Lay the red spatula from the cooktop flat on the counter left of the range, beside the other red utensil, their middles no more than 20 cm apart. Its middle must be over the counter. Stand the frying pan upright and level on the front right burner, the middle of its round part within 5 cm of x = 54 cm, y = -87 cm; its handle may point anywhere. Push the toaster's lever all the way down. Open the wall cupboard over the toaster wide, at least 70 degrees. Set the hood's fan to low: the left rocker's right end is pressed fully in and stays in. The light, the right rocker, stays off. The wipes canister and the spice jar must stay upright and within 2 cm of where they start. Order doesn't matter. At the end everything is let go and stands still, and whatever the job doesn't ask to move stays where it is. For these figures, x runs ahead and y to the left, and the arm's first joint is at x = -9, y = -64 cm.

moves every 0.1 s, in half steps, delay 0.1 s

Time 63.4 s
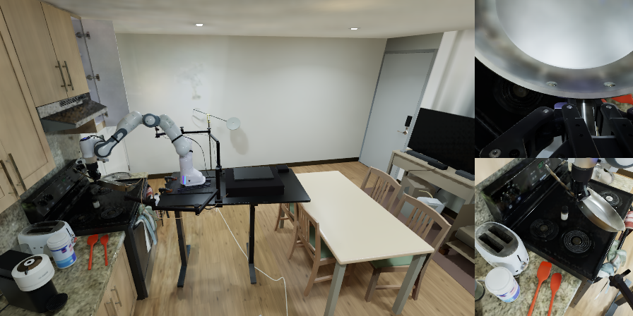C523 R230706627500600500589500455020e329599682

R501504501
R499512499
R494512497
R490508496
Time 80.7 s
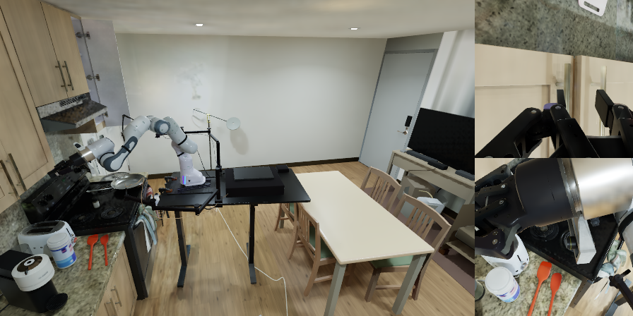C523 R244637517438530427576502436038e351601643

R460520461491504503500
R464518465493504501500
R465518470493506501500
R467518474493506498500
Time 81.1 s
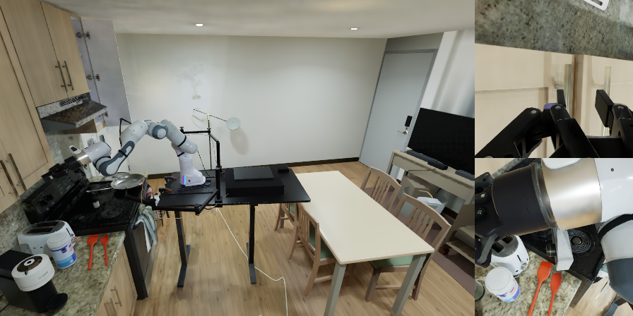C523 R241637513437527427576502435038e349606639

R469520477494506500500
R472520477494504500500
R474522478496504499500
R475522480494504497500
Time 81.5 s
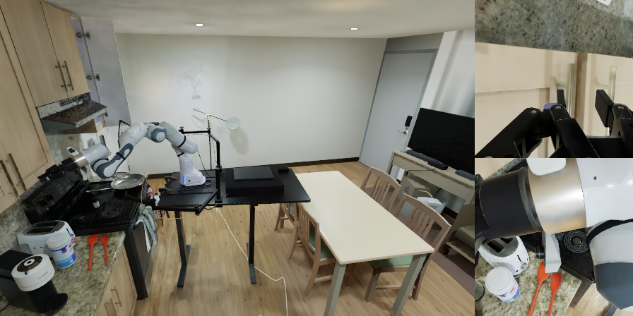C523 R239638511437525427576503435038e347610637

R478520485496504496500
R479520490496504496500
R482520495497504494500
R482520498497506494500
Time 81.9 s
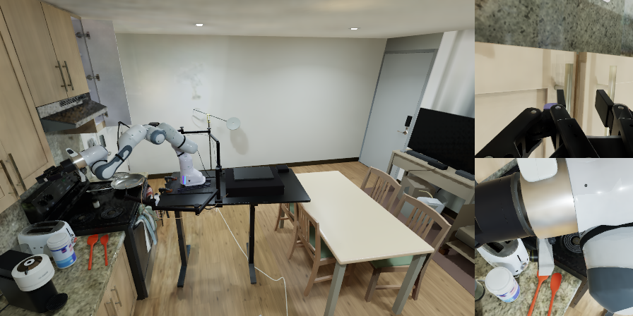C523 R238638509436524427576503435038e347613635

R483520500497506494500
R483520500497504494500
R489520497
R493514496
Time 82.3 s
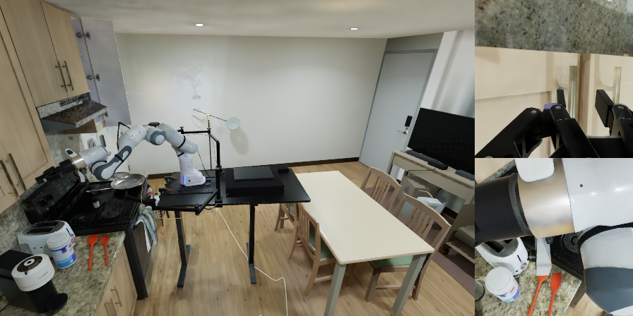C523 R236639509436524427575501434038e346614635

R496506499
hold
hold
hold
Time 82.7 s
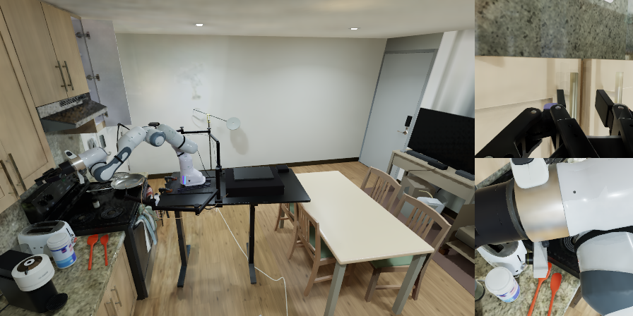C523 R236640508435524427575500434038e346616634

hold
hold
hold
hold
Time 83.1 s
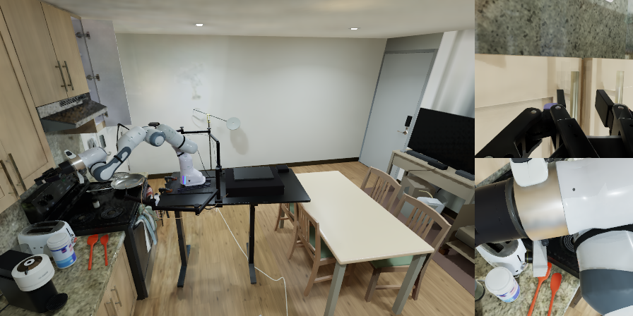C523 R235640509436524427575500434038e345616634

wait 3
R487506487
R476510473
R475508471
R470510463
R468514461
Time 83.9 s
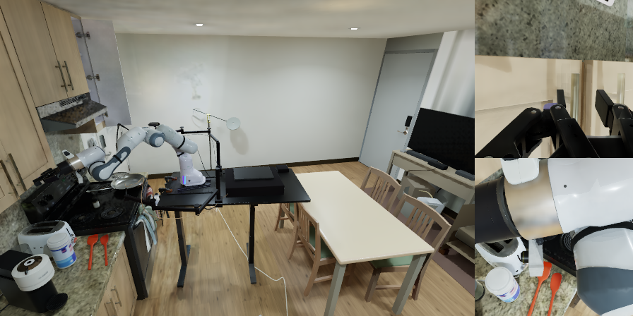C523 R234641507436527428575500434038e344619633

R468516461
R470512463
R474510467494500503500
R476506470494502503500
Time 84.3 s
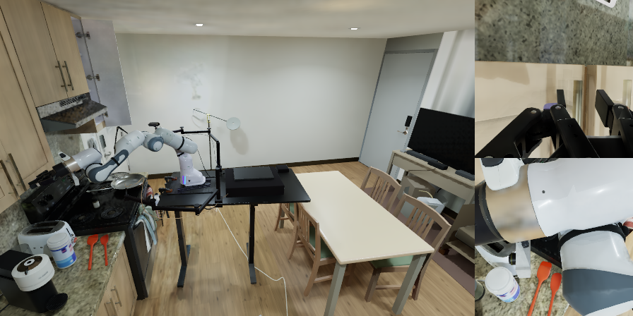C523 R230643503436527428575501434038e342626631

R482504476494502503500
R485504476494500503500
R488506476
R489506477
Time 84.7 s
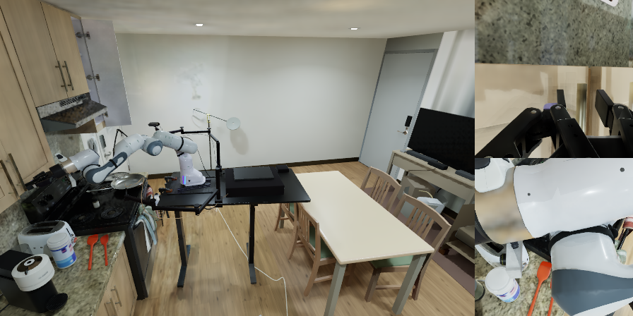C523 R228643501436527428575501434038e340633630

R492506480
R495506483494500503487
R497506486494500503487
R500504489496502501488
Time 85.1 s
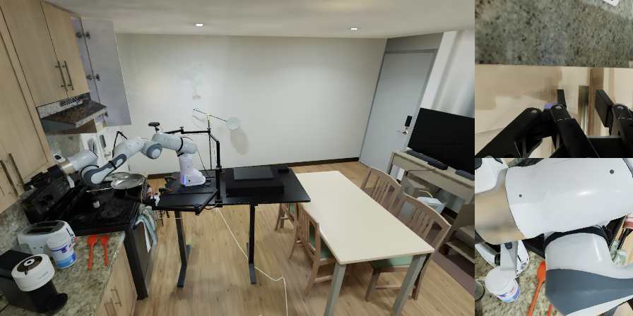C523 R227643500436526428575501434025e338637629

R502504490
R503504492
R504504490
R506504492
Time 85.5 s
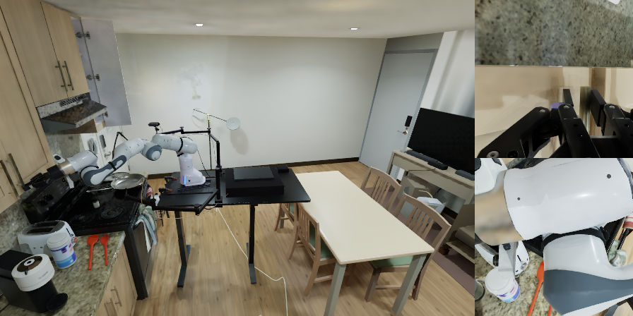C523 R226644499435525428574501433025e338640629

R503502494
hold
R499496501
R497496503500500500493
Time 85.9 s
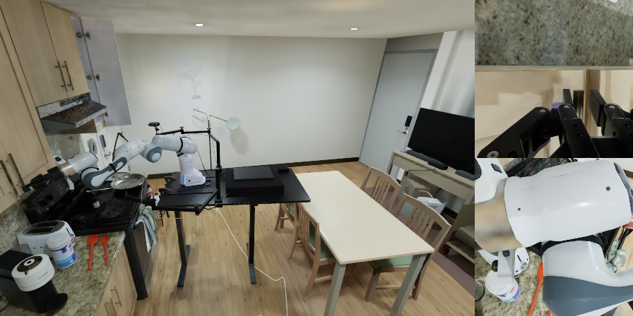C523 R227644498435524428575501433025e338642628

R499498504500500500493
R499500504499500499493
hold
hold
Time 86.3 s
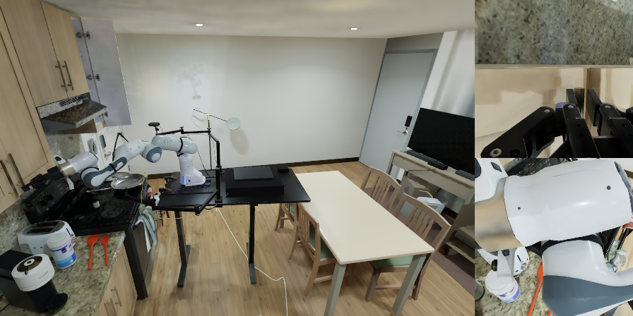C523 R227644498435524428574500433018e338642628

hold
hold
hold
hold
hold
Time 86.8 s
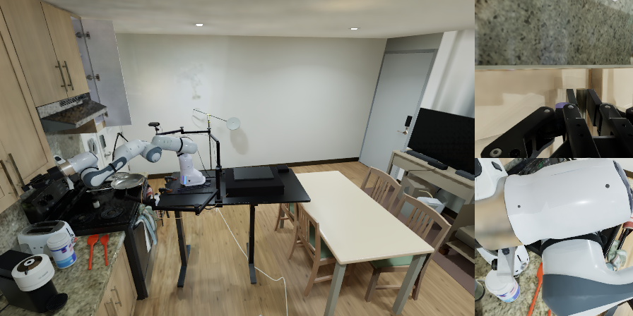C523 R227644498435524428574499433018e338642629

R501500501501500501495
R500498500503500500495
R500498500503500500495
hold
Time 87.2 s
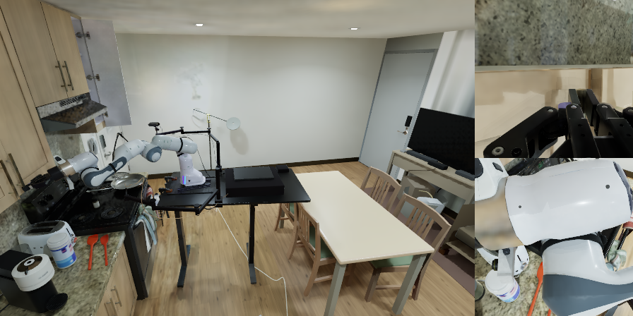C523 R227644499435524428574499433013e338642629

hold
hold
hold
hold
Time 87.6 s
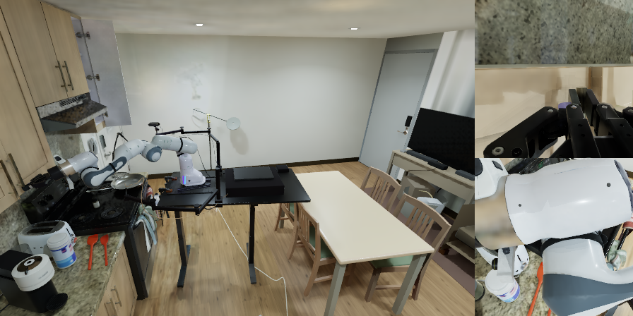C523 R227644499435524428574499433013e338642629

hold
hold
R501500499501500501495
R501500499501500501495
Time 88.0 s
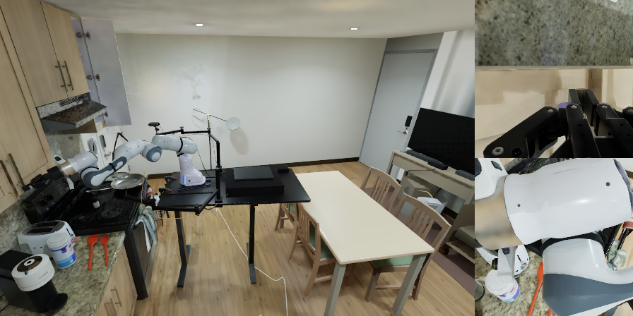C523 R227644498435525428574500433012e338641629

R500500500501500501495
hold
hold
hold
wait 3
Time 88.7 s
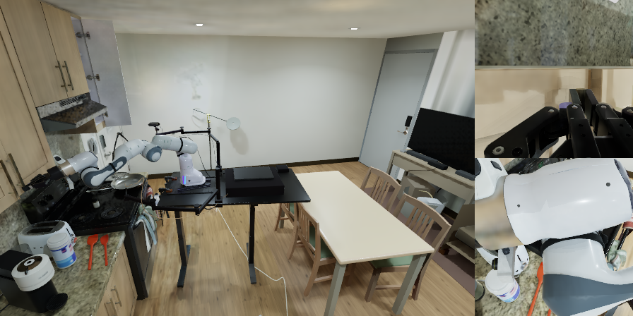C523 R227644498435525428574500433012e338641628

hold
R500500500499500501489
hold
hold
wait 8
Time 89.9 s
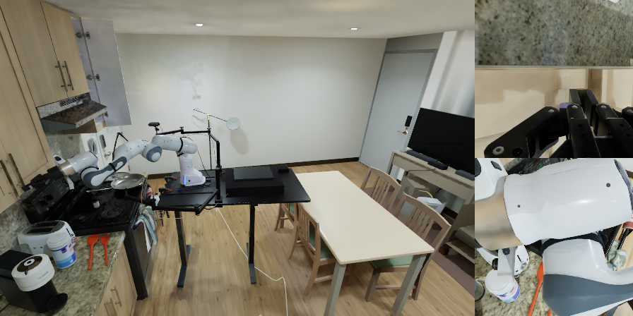C523 R227644498435525428574501433012e338641628

hold
hold
hold
hold
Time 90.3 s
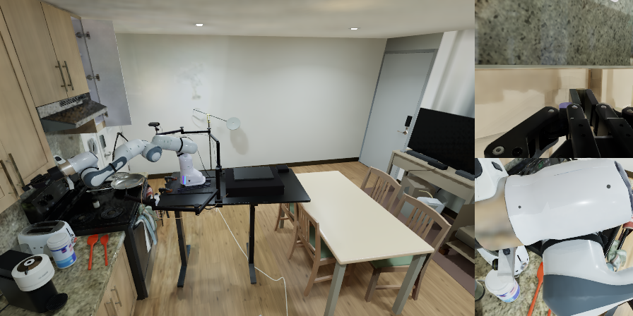C523 R227644498435524428574501433012e338641628

R510500502501498499490
R520500506503498497490
R532500510504496496490
R544502513509496492490
R558502519512494489490
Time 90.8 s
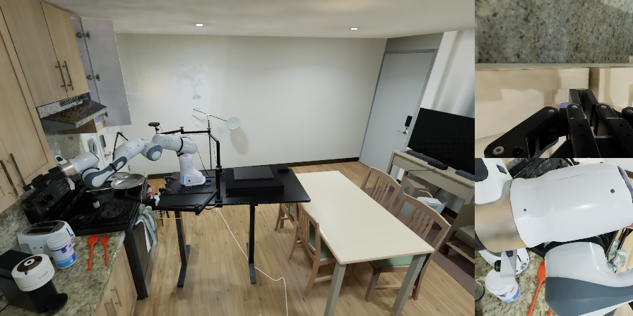C523 R229644499436524427575500434012e340634629

R569502525513492487490
R583502534516490488490
R595502541517490486490
R604502550519490485490
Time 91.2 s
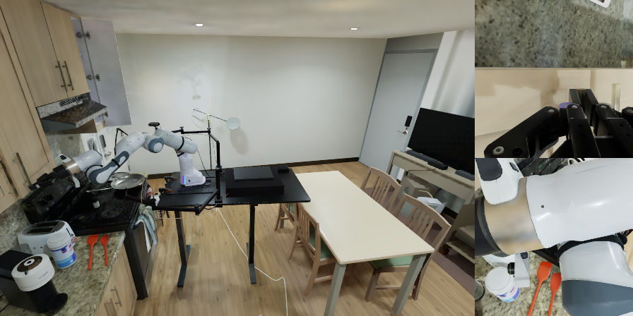C523 R236644502438528427577500436012e344622632

R612502559520488483490
R602502557519490485490
R604500564517490489490
R602500568516492490490
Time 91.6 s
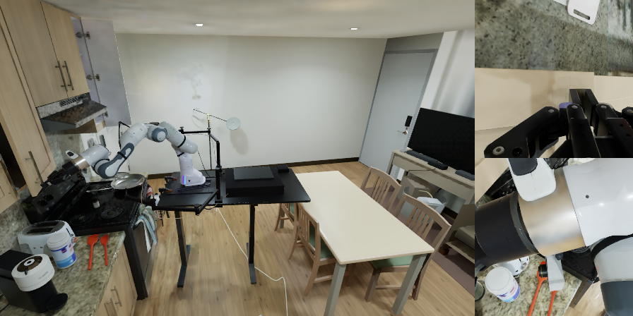C523 R248644508443537427579500438012e350607638

R592500564513492493490
R591500571510494493490
R589500575510494493490
R581500572509494494490
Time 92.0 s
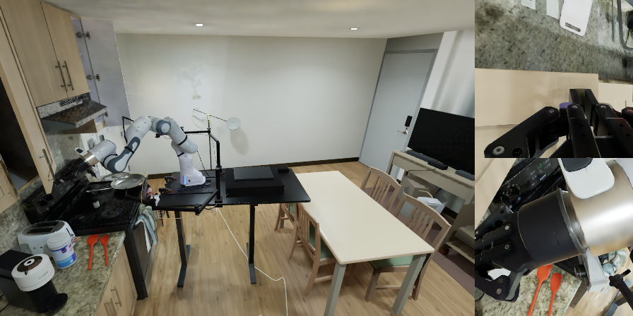C523 R260644516446541427580499440011e356595646

R581500578509494494490
R581500583510496496490
R572500580510496496490
R572500586509498494490
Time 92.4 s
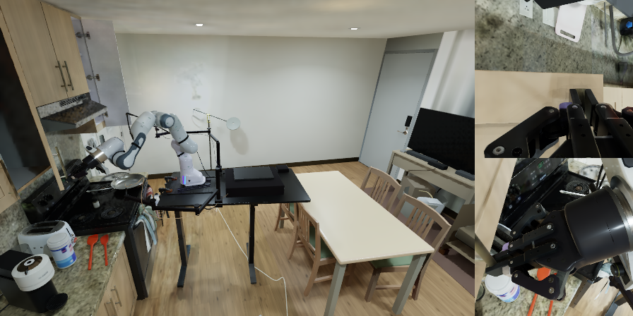C523 R268644524447543427581500441011e361588653

R569498592509498494490
R564498586509498494490
R561498592509500494490
R558498597509500494490
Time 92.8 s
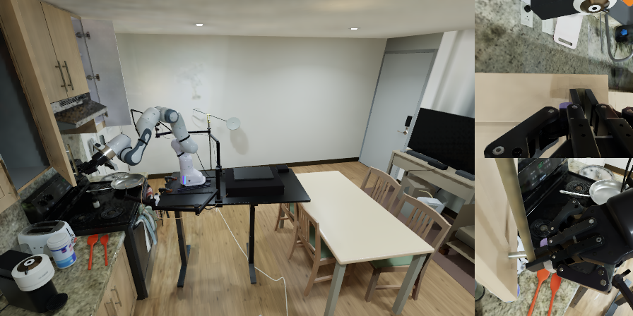C523 R275644535448545427581500442012e367582662

R552498591507502496490
R549498597507502496490
R546498603509504494490
R541498594507504493490
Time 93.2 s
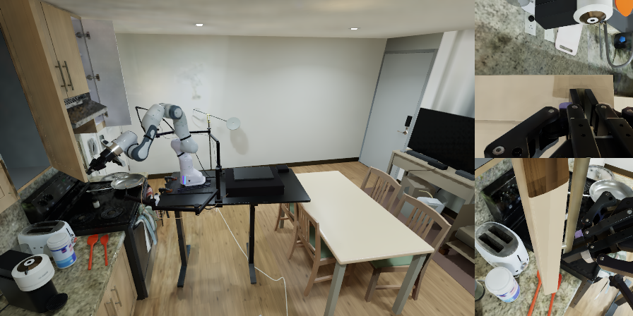C523 R282644548448548429581500441011e373577672

R538498600507504493490
R534498604507506493490
R529498597507506493490
R525498601507506493490
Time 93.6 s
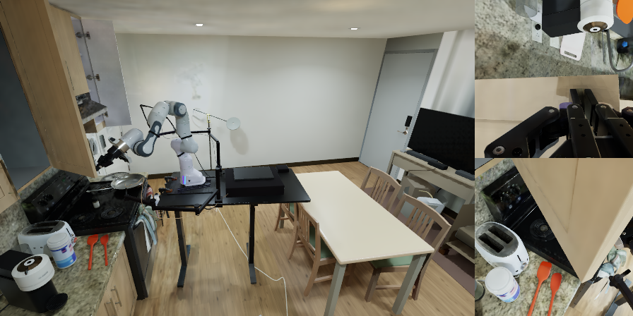C523 R286644559447550431579500439011e378575681

R522498606507506493490
R518498599507506493490
R512498599507508493490
R510498594507508493490
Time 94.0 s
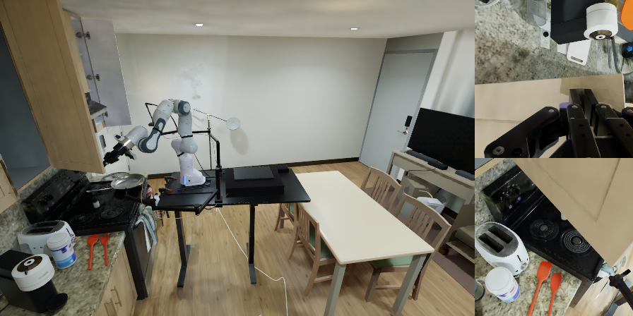C523 R288644571445552434577500436012e384574689

R506498584507508493490
R503498572506508494490
R503498558506506494490
R502498548504506496490
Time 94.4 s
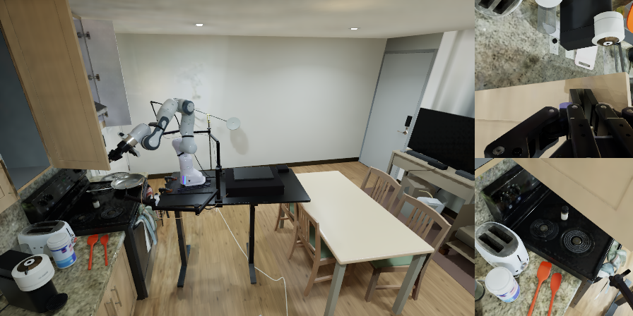C523 R289644580444553437575500434011e390573695

R502498540504504496490
R501498535504504496490
R501498533504504496490
R500498528504504496490
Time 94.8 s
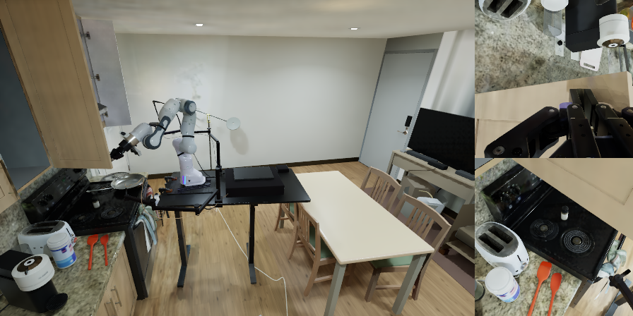C523 R289644584443554438573500432011e393574697

R500498528504502496490
R500498528503502494490
R501498524503502494490
R501498521503502494490
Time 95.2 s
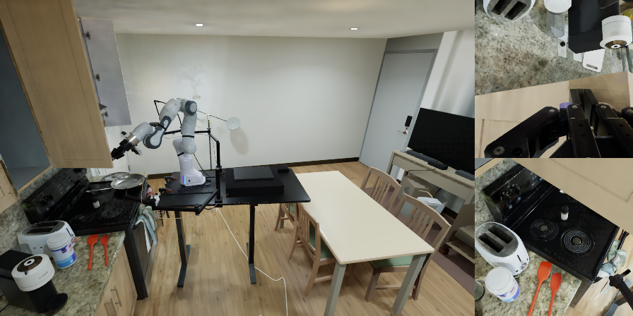C523 R289644587442554439573501431011e394574698

R500498517
R501498516
R501498513
R501498513
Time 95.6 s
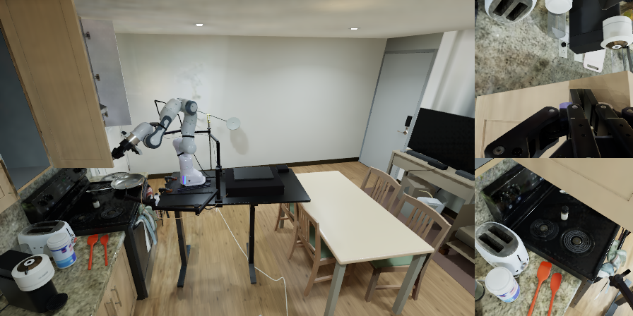C523 R289644588442554439572500431011e395574699

R501498510
R501498504
hold
R501496496
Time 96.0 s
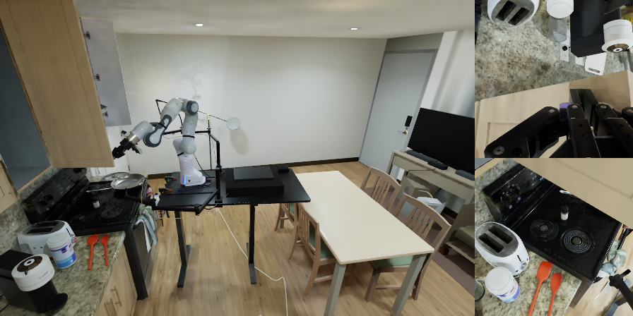C523 R288644590443556440572500431011e397574700

R503496494
R503496494
R503496494
R503496494
R503496494
R503496494
R503496494
R500498497500498500514
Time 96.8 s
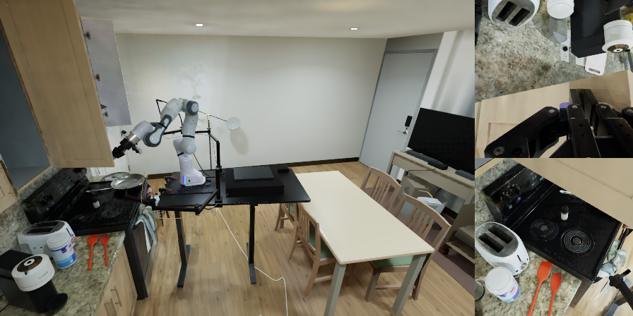C523 R288644590443556440572500431011e397574700

R500500500
R501500501500498500507
hold
R501496507
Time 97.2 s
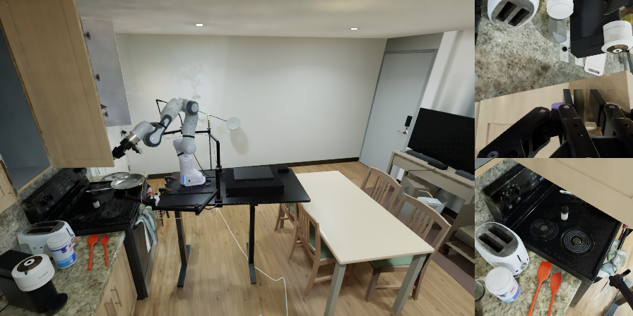C523 R289644589443557440572500431018e397574700

R503494509499500501505
R508488514499500501508
R514484520500500500508
R525476534
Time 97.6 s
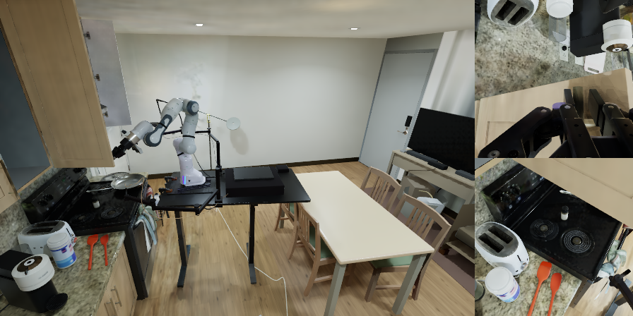C523 R289643589443556440572500431026e399575701

R533470549
R534466567500502503507
R531468576500502503507
R527472577499502501506
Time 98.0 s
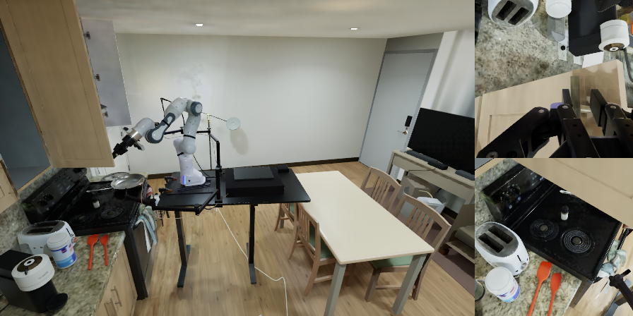C523 R293638595443556440573500431033e406577707

R519484557
R513488551499500501507
R506494544500500500507
R504496541500500500507
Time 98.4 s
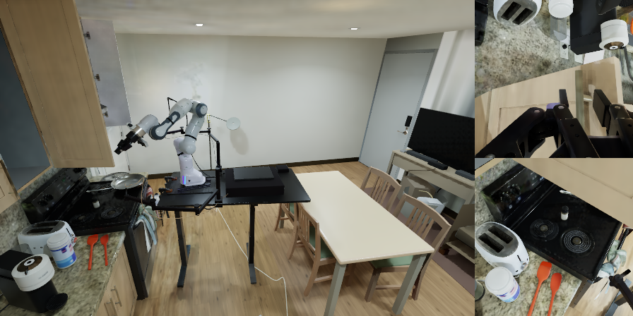C523 R296635602443556440573500431040e413581713

R502494537
R502494534
R504494533
R501496533
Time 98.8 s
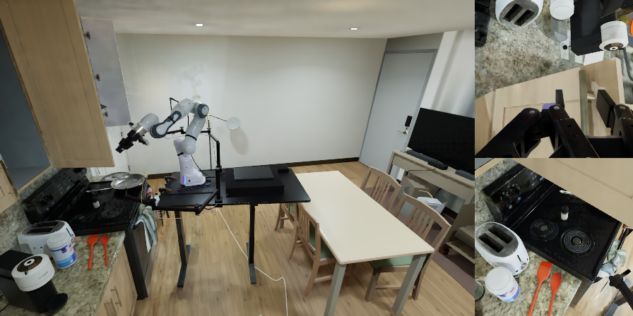C523 R297634605444556440573499432040e416582716

R501496533
R501496530e522514512
R498498524e518512507
R498500518
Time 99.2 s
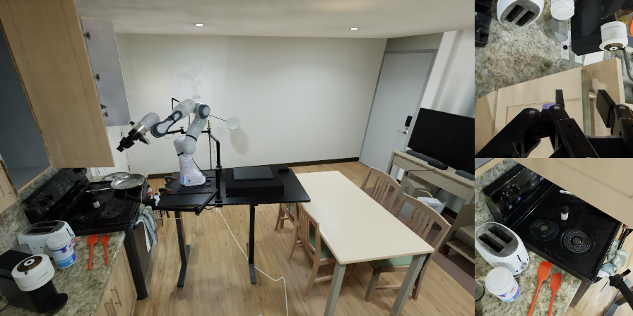C523 R297633607444556439573499432040e418584718

R497502514
R497504511
R497504511
R498502510
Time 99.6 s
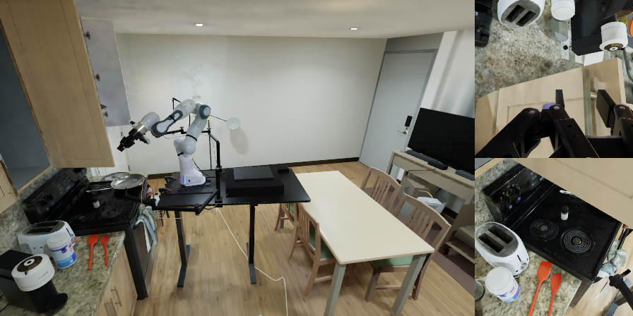C523 R297633608444557440573499432040e419584718

R498500507
R500498506
hold
hold
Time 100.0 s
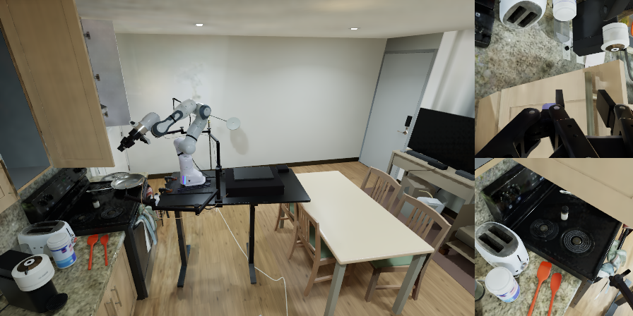C523 R297633609443556440573500431040e420585718

hold
hold
hold
hold
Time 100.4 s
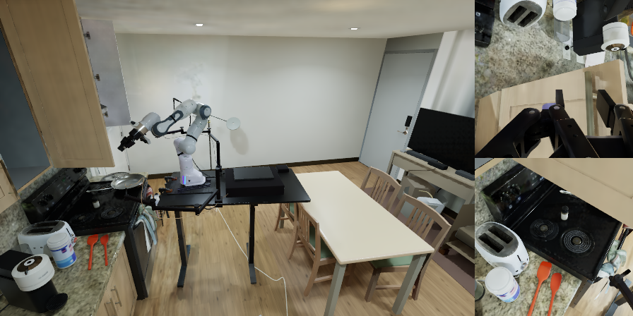C523 R297633609443556440573500431040e420585719

hold
hold
hold
hold
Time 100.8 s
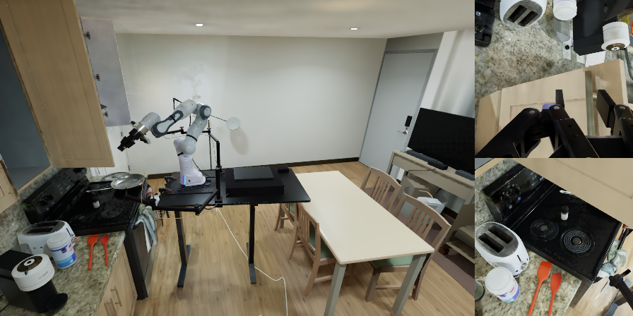C523 R297633609443556440573500431040e420585719

hold
hold
hold
hold
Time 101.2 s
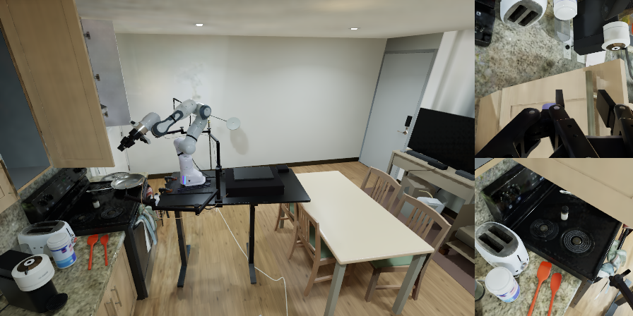C523 R297633609443556440573500431040e420585719

hold
hold
hold
hold
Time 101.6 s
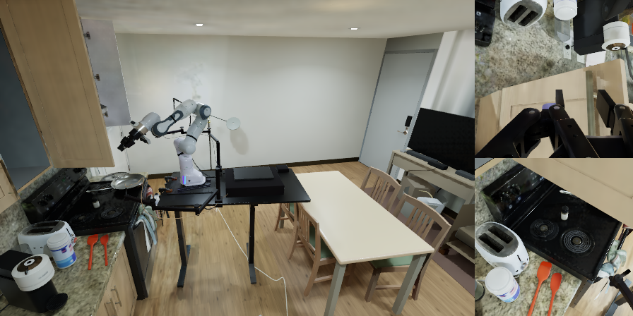C523 R297633609443556440573500431040e420585719

done
